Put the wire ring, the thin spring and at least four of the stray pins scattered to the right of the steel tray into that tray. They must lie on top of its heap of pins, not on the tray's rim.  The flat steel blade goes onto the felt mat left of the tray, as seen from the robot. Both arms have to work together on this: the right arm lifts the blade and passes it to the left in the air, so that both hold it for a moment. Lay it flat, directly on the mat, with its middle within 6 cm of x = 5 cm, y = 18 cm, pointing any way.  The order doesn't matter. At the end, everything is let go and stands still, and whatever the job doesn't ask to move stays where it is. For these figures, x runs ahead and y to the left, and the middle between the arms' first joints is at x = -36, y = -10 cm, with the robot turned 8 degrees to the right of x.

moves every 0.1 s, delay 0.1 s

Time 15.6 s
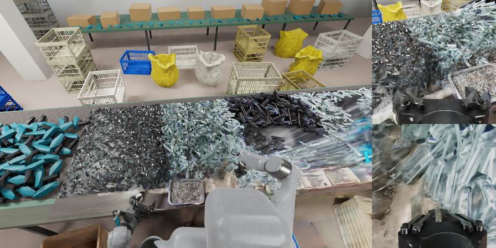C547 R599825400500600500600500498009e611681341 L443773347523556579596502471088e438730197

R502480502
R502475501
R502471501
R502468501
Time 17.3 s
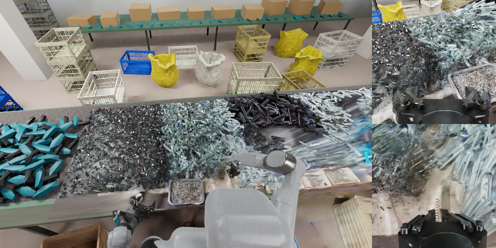C547 R582811392500600500600500503009e607666341 L443773347523556579596502471088e438730197

R464499484500497501491
R478499491e506506499
R479499491500498500491e509510499
R472500489499498500491
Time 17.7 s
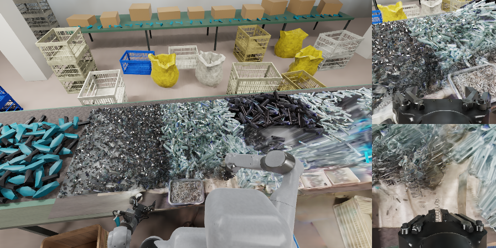C547 R572811388500600501600500506009e605666341 L443773347523556579596502471088e438730197

R461500487499497501491
R477500493e503510501
R479500494500498500491e508515500
R471501493500498500491
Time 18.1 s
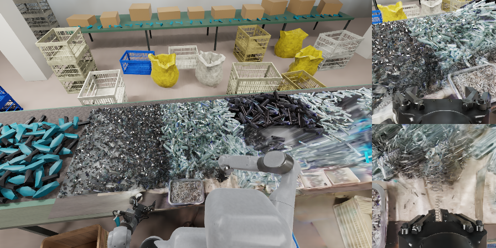C547 R560811384500600500600500509009e604670343 L443773347523556579596502471088e438730197

R460500491500497500491
R476500494e501516502
R478500497500498500491e507522501
R471501497500498501491
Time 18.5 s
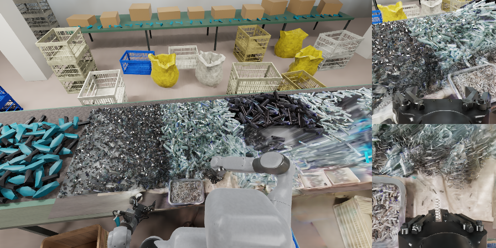C547 R549811382500600500599500512009e602674344 L443773347523556579596502471088e438730197

R461500496500497501491
R477500499e499520502
R479500499500498500491e504527501
R471501498
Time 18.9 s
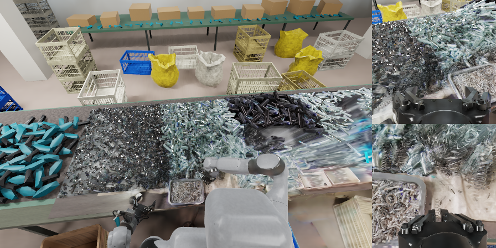C547 R537812380500600500599500515009e599682346 L443773347523556579596502471088e438730197

R461500497500497501491
R476499499e495523501
R479500499501499500491e499531499
R471502497500499500491
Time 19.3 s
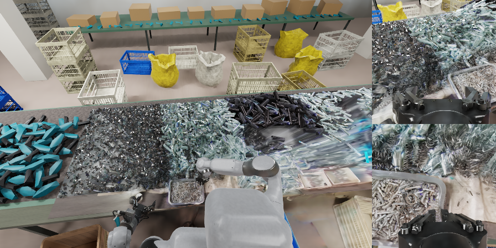C547 R526811379500600500598500519009e596689347 L443773347523556579596502471088e438730197

R461500496500497500491
R476499500e491525499
R479501500500499500491e495532497
R472503497499499501491
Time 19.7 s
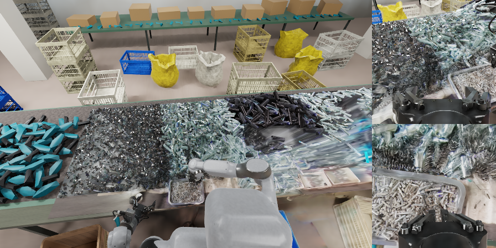C547 R515811378500600500598500522009e590698348 L443773347523556579596502471088e438730197

R468501497
R479500500e487520498
R489507501501500500491e494526495
R491513499
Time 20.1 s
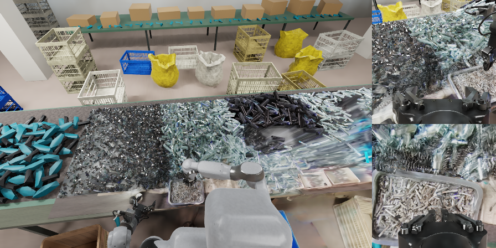C547 R505812378500600500597500523009e584706347 L443773347523556579596502471088e438730197

R493513498499499500491
R495509500
R499505502500500500514e499512497
R501503501501500500510e501511497
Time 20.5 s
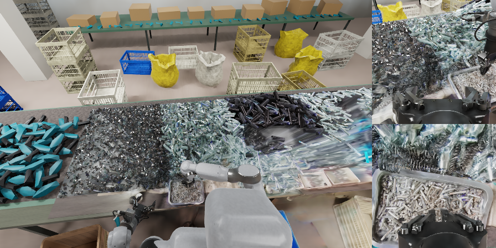C547 R502817377499600500597501524010e582711346 L443773347523556579596502471088e438730197

R500501500500500500508
R501499501
R501491501
R500483501
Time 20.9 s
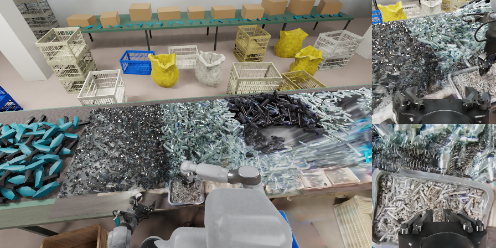C547 R503816377500600499597501524018e583712346 L443773347523556579596502471088e438730197

R500487502
R501495502
hold
hold
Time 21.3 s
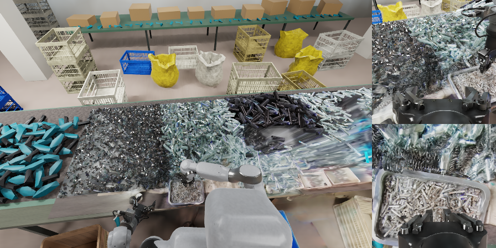C547 R502813377499600500597501525018e584711346 L443773347523556579596502471088e438730197

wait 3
R513501502500499500494
R525501504500497500494
R534501506500497500500
R533500505500496500500
R531501504500496500500
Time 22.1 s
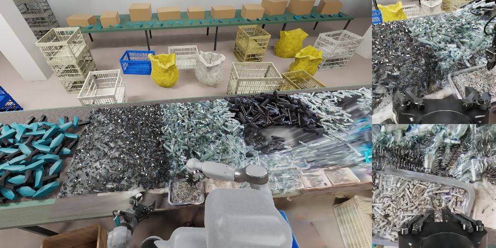C547 R513813379500600500596501528013e592709345 L443773347523556579596502471088e438730197

R531501504500496500500
R533501504500496500500
R534500506501496500500
R536499507501495499500
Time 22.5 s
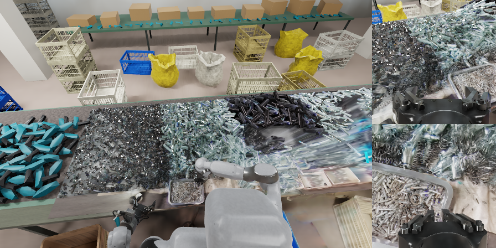C547 R528814381499600500594501533013e601699344 L443773347523556579596502471088e438730197

R537500505500495499500e502451503
R537500507500496499500
R537500507501496499500
R538501505500496499500
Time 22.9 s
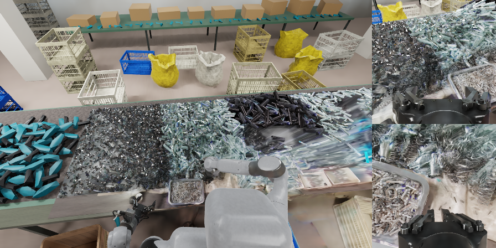C547 R542814383499600500592501539013e603683345 L443773347523556579596502471088e438730197

R535501504500496499500e499471498
R534501506500496499500e499477498
R528501504500496499500
R524502503
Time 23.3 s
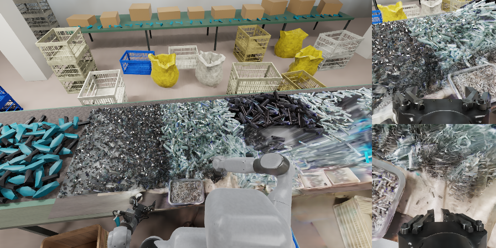C547 R555814385500600500590500544013e604675344 L443773347523556579596502471088e438730197

R519502503500498500500
R513501502e492486501
R509504502e485486504
R505506502
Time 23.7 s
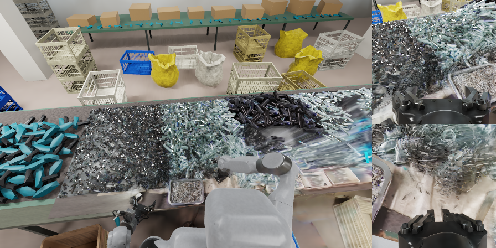C547 R561815386499600500589501545013e604673343 L443773347523556579596502471088e438730197

R504508500
R502507500500499500500e487496504
R502507500e484494504
R503505501
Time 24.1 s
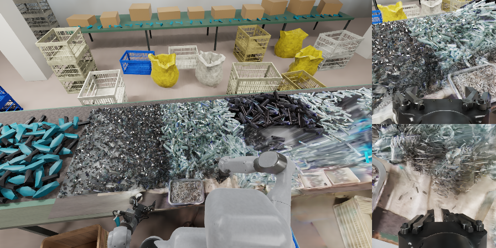C547 R562818386500600500589500546013e600671344 L443773347523556579596502471088e438730197

R503505501
R501505500
R500503500e491498502
Re491497502
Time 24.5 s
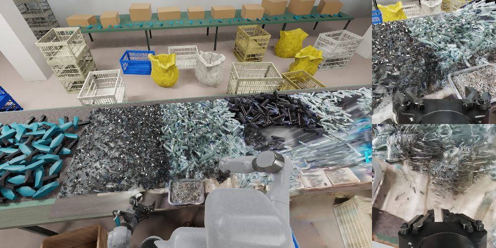C547 R563820386500600500589500546013e599671345 L443773347523556579596502471088e438730197

hold
hold
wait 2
R499508501
R499516501499499500500
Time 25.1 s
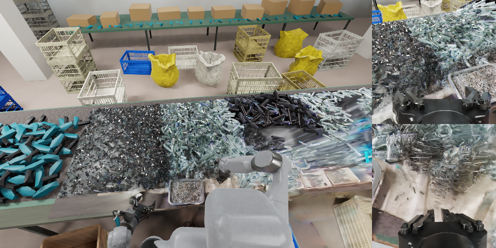C547 R563820386500600500589500546013e597671345 L443773347523556579596502471088e438730197

R499517500
R501512500
R501507500
R501505500
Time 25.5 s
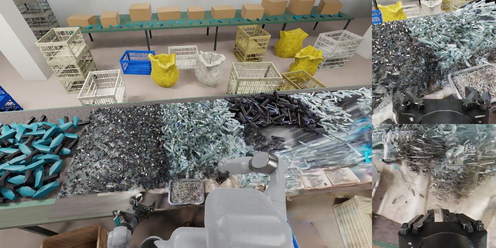C547 R563825387500600499588501547013e595675347 L443773347523556579596502471088e438730197

R500504499500499500495
R500504498500499500495e493499502
R501504498500500500489e493498502
R503503499500500499493
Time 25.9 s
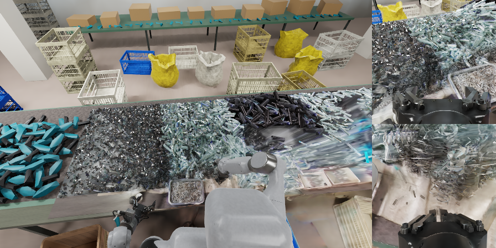C547 R562825387499600500588501547005e594675347 L443773347523556579596502471088e438730197

R504497498
R504491498
R502482499
R502476500
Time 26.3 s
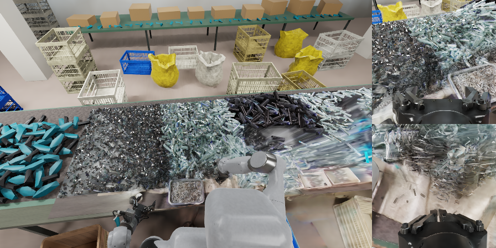C547 R562823387500600499588501547004e593672346 L443773347523556579596502471088e438730197

R501470500
R500466500
R500479500
R500494500
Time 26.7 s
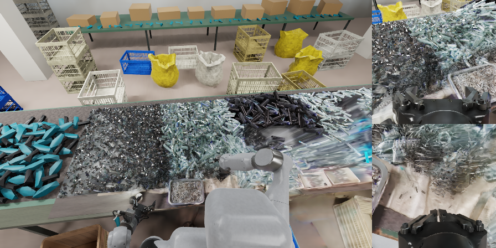C547 R563812387500600500588500547003e595664344 L443773347523556579596502471088e438730197

R501501497
R501501499
R501500499
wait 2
R487500498
R473501496500502500497
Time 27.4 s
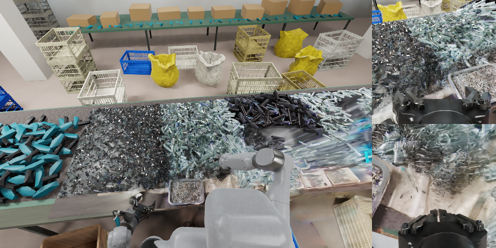C547 R562811387500600500588500547003e595663344 L443773347523556579596502471088e438730197

R461501495
R462501495500501501497
R462500496e491511505
R478500499e501511503
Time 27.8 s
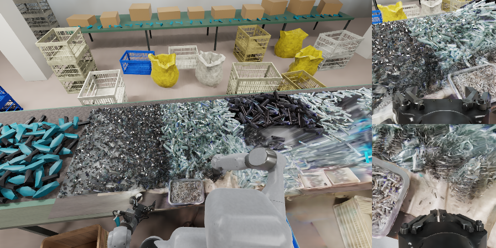C547 R547811385500600500589500545003e588665346 L443773347523556579596502471088e438730197

R475500497500501501497
R471500498501503500497
R460500496e492518505
R476501498e506521503
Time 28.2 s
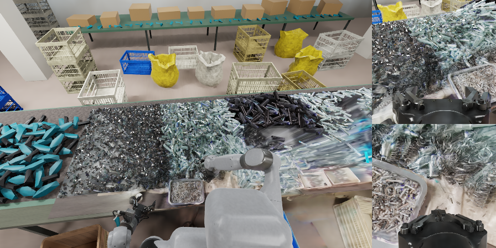C547 R538811384500600500590500543000e585668347 L443773347523556579596502471088e438730197

R475502497499502501500
R500500500500500500500
R500500500500500500500
R505501501
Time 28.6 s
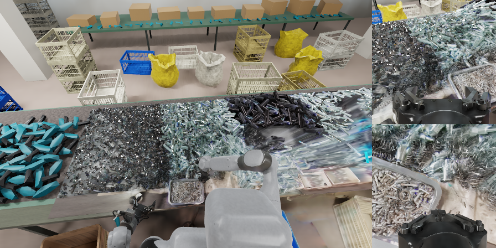C547 R533812383500600500591500541000e586672348 L443773347523556579596502471088e438730197

R496500500
hold
hold
R508501499500501500514
R519503497500501500513
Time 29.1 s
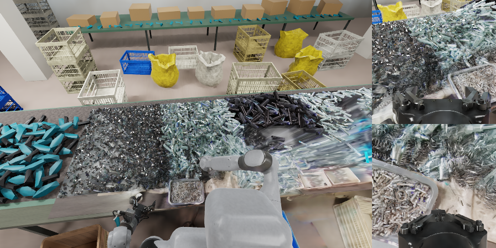C547 R533812383500600499591500541001e588673348 L443773347523556579596502471088e438730197

R526505497500502500510e529508496
R523505497e528510495
R516506495
R512505495500501501500
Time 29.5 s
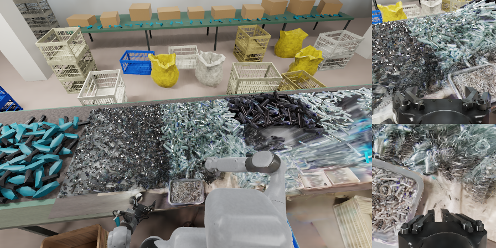C547 R542814382500600500592500539012e595674346 L443773347523556579596502471088e438730197

R508503497
R506505498
R503507499
R503508499
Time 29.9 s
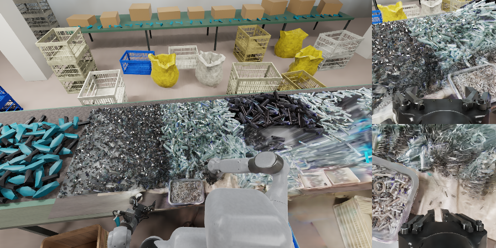C547 R545816381499600500592501538012e598675346 L443773347523556579596502471088e438730197

R503507500
R503506500
R503506500
R503506501
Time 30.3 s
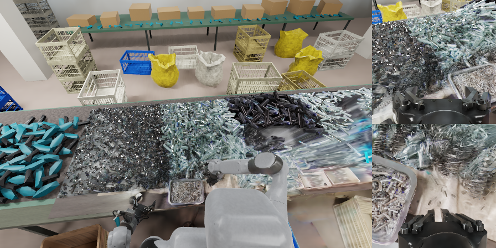C547 R546818381499600500592501538012e598677346 L443773347523556579596502471088e438730197

R502503501
hold
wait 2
R501508501
R501516500
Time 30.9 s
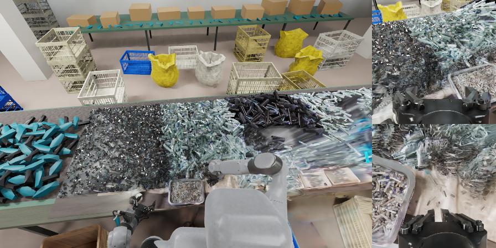C547 R546820381499600500593501538012e598679346 L443773347523556579596502471088e438730197

R501517499
R499512499
R499507501
R499505500
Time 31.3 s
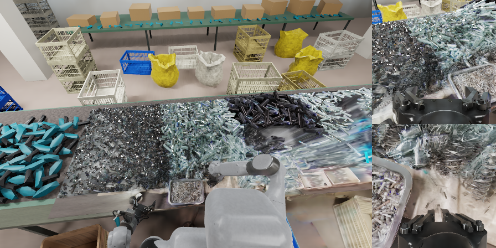C547 R547825381499600500593501538012e597682347 L443773347523556579596502471088e438730197

R499503500
R499502499
R500502499500500500488
R500502499500500500488
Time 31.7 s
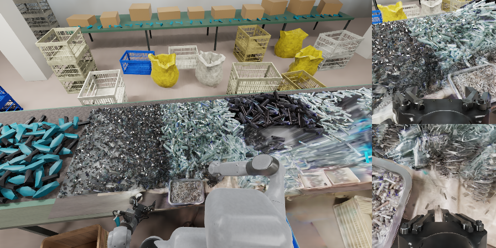C547 R547825381499600500593501538006e597682347 L443773347523556579596502471088e438730197

R500496499500500499494
R500490499
R499481500
R499476500
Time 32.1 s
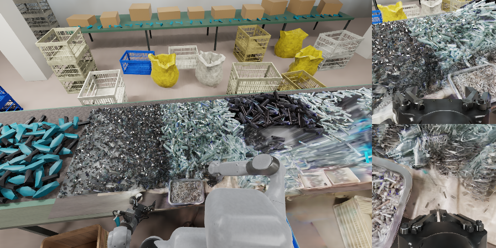C547 R547822381500600500593500538004e598679346 L443773347523556579596502471088e438730197

R499470501
R499467500
R499478501
R499492500
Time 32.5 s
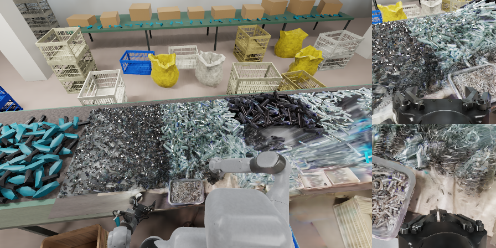C547 R547812381500600500593500537004e599673345 L443773347523556579596502471088e438730197

hold
hold
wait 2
R489500500
R477500500
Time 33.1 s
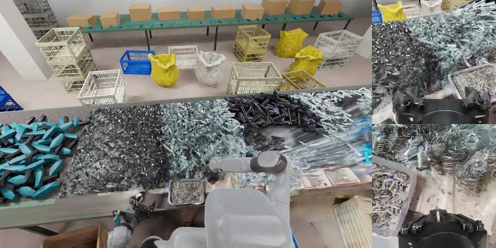C547 R546811381500600500593500537004e599672345 L443773347523556579596502471088e438730197

R465500500500501501496
R463501500e485517506
R469501501e492520505
R468503499
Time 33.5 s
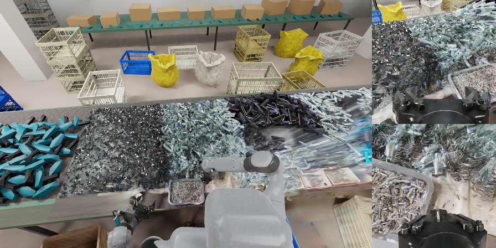C547 R534811381500600500593500536004e593676347 L443773347523556579596502471088e438730197

R469503500500501500496
R471503500e491523503
R484502501e504525501
R490508499
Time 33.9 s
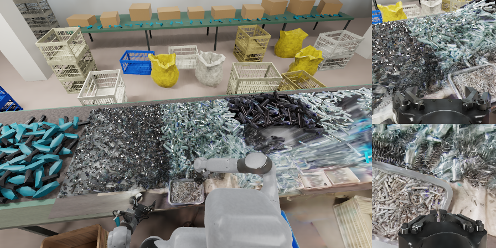C547 R523812380500600500593500536004e588683349 L443773347523556579596502471088e438730197

R494512501
R494513500e501521499
R495508500e505520498
R498503500500501501514
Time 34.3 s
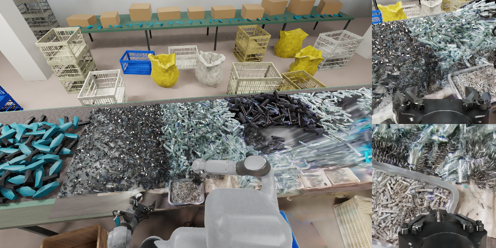C547 R521817380500600500593500536004e589690349 L443773347523556579596502471088e438730197

R499501502500501501508
R500500501500500500505
hold
R499491500e507505498
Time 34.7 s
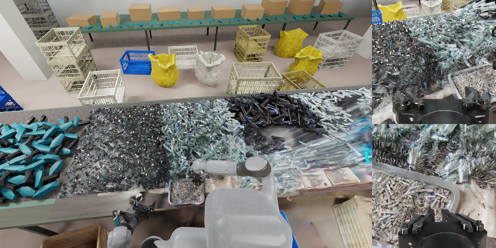C547 R521817381500600500594500535012e590692348 L443773347523556579596502471088e438730197

R499484500e510502498
R498489500
R499496499
hold
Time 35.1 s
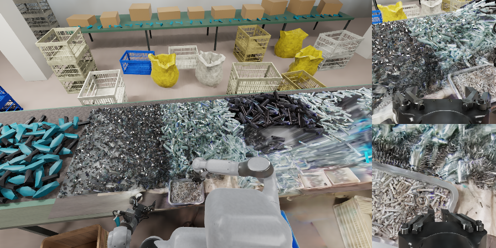C547 R521813381500600500594500535012e593692348 L443773347523556579596502471088e438730197

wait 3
R511500502
R522501503
R532502504500502500500
R535503502
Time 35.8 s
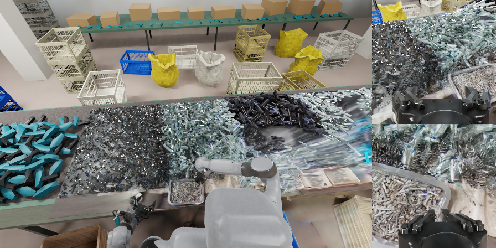C547 R527813382500600500594500535012e597692347 L443773347523556579596502471088e438730197

R529503502
R525503502
R522503502
R522503502500501500500
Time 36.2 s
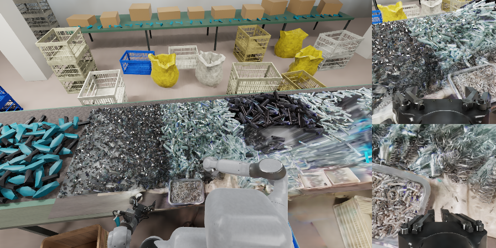C547 R540814383499600500594501534012e605691344 L443773347523556579596502471088e438730197

R517502501
R512502500
R508505500e496489502
R505507501e492489504
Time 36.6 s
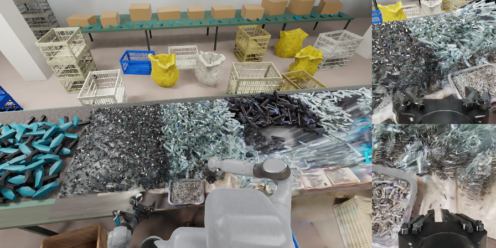C547 R545815383499600500594501533012e608689343 L443773347523556579596502471088e438730197

R504507501
R503506501
R502507501
R502508500e490493504
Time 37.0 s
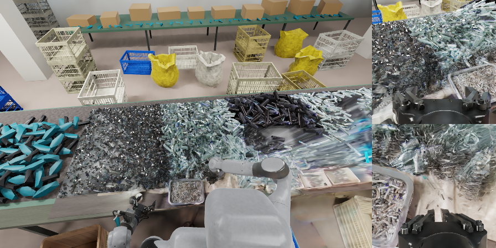C547 R546817383499600500594501533012e606686344 L443773347523556579596502471088e438730197

R503507500e489490504
R503503502
R501502501
R499501500
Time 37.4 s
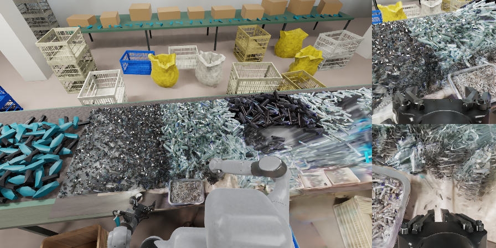C547 R547819383500600500594501533012e604685344 L443773347523556579596502471088e438730197

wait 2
R499506500
R499510500
R500511499
R500509499e492499503
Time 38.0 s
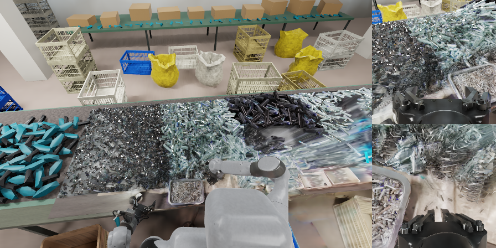C547 R547822383499600500594501533012e603686345 L443773347523556579596502471088e438730197

R500506499e491496503
R501504501
R501504502
R499506500
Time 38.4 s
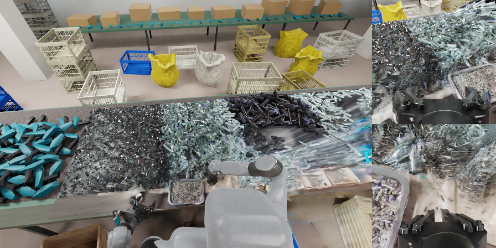C547 R547824383499600500594501533012e601686346 L443773347523556579596502471088e438730197

R500505499
R500504500
R500504501e493497502
R500503499e494497502
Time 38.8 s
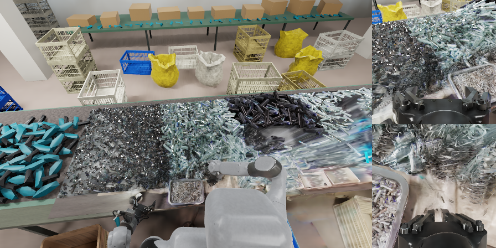C547 R547825383499600500594501533012e600686346 L443773347523556579596502471088e438730197

R501502499
R501502499
R501502499
R501502498
R501502498
R501502499
R501502499
R501502498
R501502498
R501502499
R501502499
R501502498
R501502498
R501503499
R501503499
R501503498
R501503498500501500488
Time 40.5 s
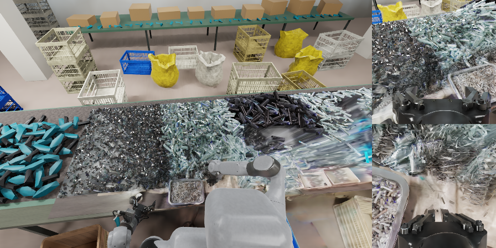C547 R547825384499600500594501533011e599686346 L443773347523556579596502471088e438730197

R501503498500501500488
R501496497499500500495
R501490497e500490500
R500481500
